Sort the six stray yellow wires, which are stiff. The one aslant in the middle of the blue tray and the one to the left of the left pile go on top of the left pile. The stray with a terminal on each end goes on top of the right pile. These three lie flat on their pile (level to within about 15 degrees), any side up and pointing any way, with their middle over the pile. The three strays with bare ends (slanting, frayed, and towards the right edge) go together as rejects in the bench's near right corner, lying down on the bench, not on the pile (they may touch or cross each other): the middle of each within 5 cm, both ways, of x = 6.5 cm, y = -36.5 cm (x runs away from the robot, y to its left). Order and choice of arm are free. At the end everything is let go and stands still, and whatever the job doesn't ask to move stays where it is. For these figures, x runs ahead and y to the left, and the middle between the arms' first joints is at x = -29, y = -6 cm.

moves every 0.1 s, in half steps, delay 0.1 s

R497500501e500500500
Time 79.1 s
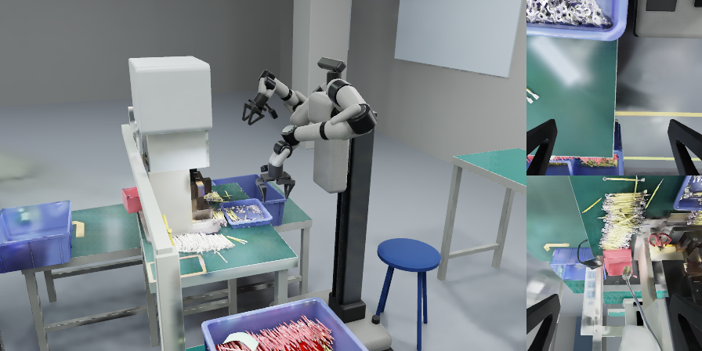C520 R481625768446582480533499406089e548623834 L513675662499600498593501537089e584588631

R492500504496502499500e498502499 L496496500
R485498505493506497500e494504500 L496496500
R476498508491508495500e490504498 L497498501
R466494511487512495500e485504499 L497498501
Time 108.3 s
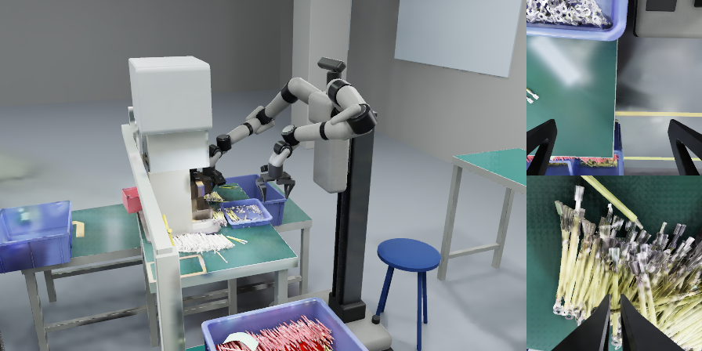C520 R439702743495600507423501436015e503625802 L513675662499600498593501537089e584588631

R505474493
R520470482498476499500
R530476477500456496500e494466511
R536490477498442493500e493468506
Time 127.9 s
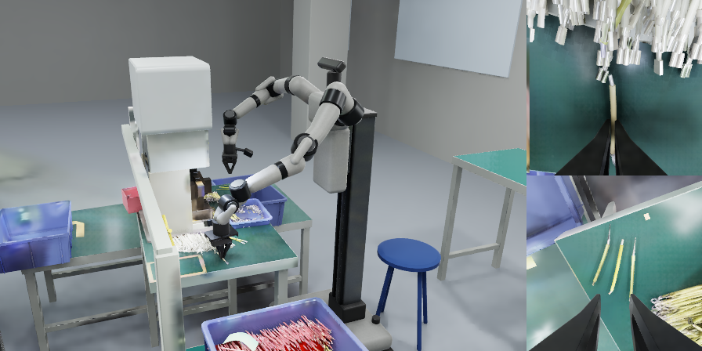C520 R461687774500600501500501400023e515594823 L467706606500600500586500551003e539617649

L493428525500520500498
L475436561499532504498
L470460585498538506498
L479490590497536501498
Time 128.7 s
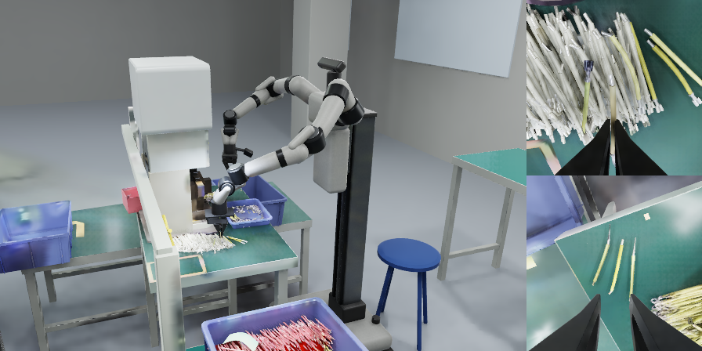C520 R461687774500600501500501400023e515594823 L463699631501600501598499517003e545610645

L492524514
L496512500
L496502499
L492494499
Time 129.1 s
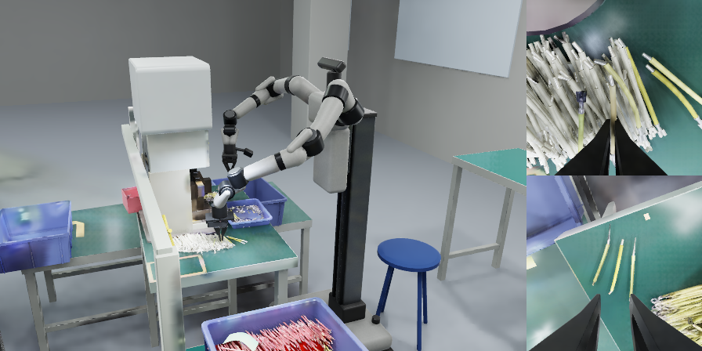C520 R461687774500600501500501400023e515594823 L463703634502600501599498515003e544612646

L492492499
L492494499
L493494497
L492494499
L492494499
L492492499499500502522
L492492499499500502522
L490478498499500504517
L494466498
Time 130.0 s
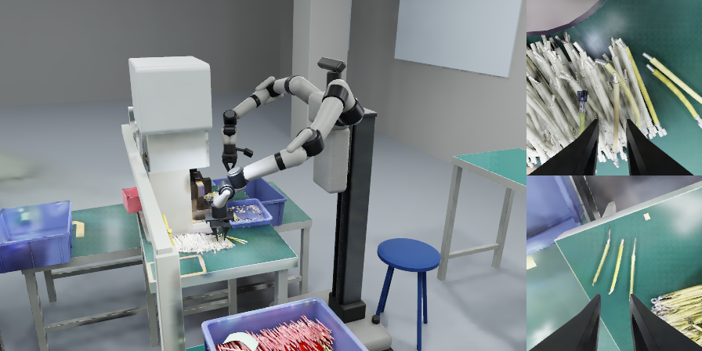C520 R461687774500600501500501400023e515594823 L463703634502600501599498515021e544612646

L513434488
L537418471
L556430453
L562448444
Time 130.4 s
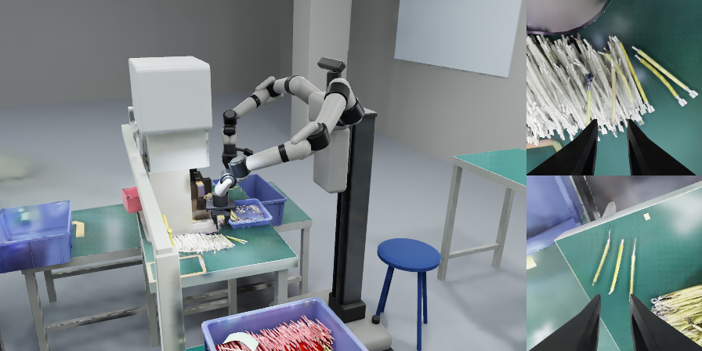C520 R461687774500600501500501400023e515594823 L464692635499600502599501513023e548606642

L553474460
L538486474
L519492488
L506494500
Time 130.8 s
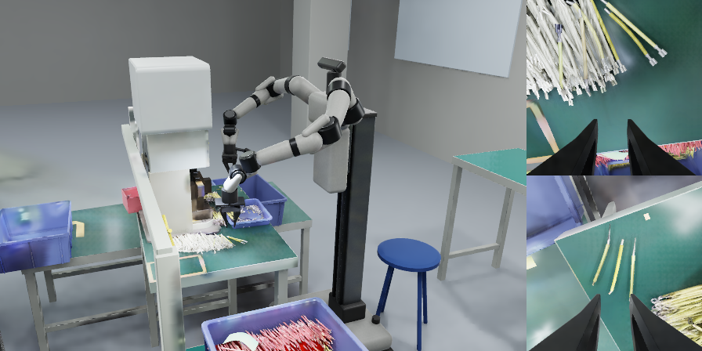C520 R461687774500600501500501400023e515594823 L473685626500600500599500515023e557599636

L504498501
L504500501
L504500500
L506500500
L504500500
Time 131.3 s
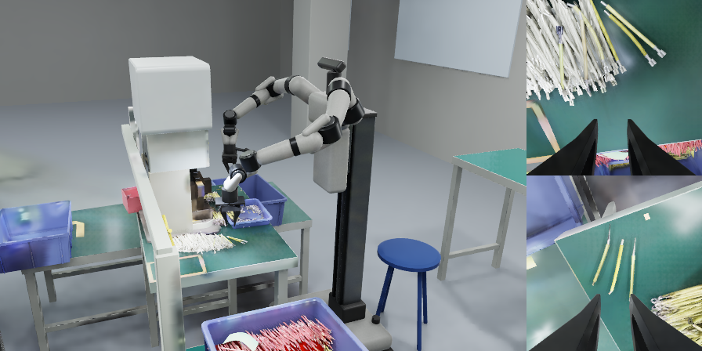C520 R461687774500600501500501400023e515594823 L473685626500600500599500515023e557599636

hold
hold
hold
hold
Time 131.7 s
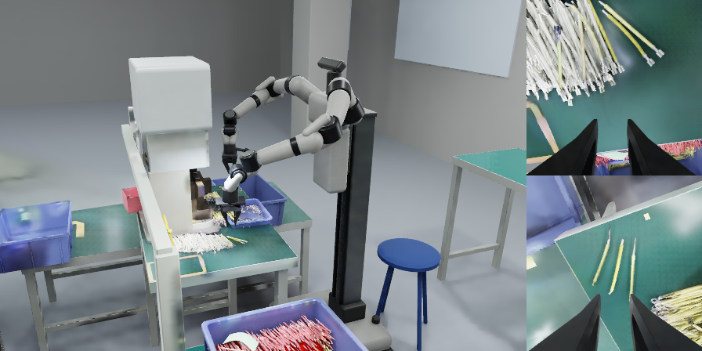C520 R461687774500600501500501400023e515594823 L474685626500600500599500515023e557599636

hold
hold
hold
hold
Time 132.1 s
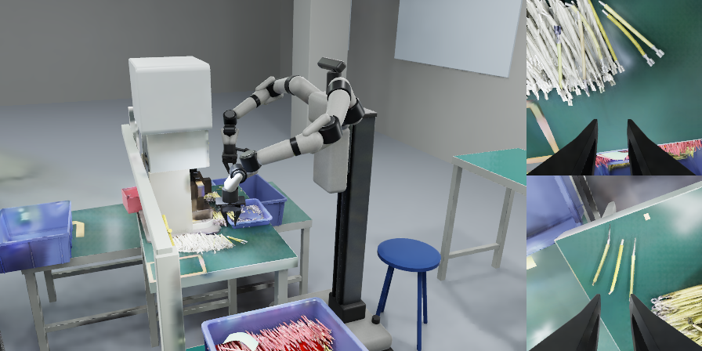C520 R461687774500600501500501400023e515594823 L474685626500600500599500515023e557599636

hold
hold
hold
hold
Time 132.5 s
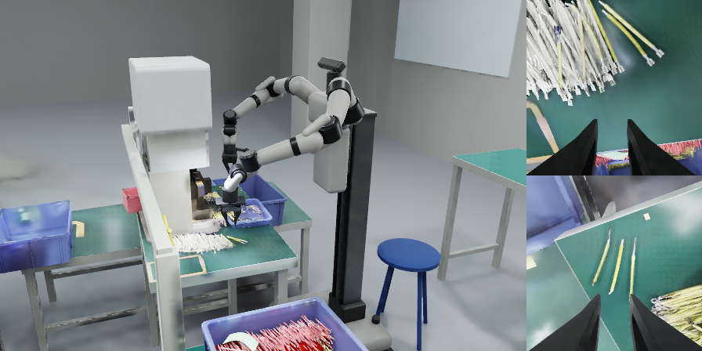C520 R461687774500600501500501400023e515594823 L474685626500600500599500515023e557599636

done
